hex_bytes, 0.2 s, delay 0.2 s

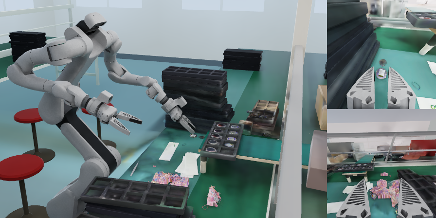R -133 629 1485, 88 35 -33, -35 1 -94, 119. L 178 858 1987, 70 71 -12, -17 0 -99, 51. Camera 903, 0 34 94, 100 0 0

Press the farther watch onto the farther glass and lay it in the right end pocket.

80080080080080080002A8008008008008008008E4
